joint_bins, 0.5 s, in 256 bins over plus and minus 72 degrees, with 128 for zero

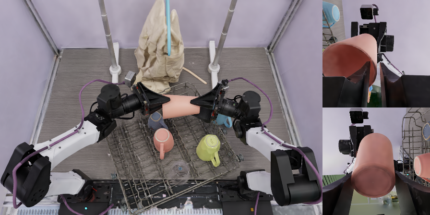R joints 6 72 25 45 -61 90, 253 -109 241, 37 93 -2, -4 0 -100, 66. L joints -35 73 41 27 29 -86, 257 -7 279, 44 -89 -9, 3 -9 100, 18. Camera -167 -4 977, 49 1 -87, -1 -100 -2

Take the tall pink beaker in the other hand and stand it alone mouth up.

128 128 128 128 128 128 73 128 128 128 128 129 128 0
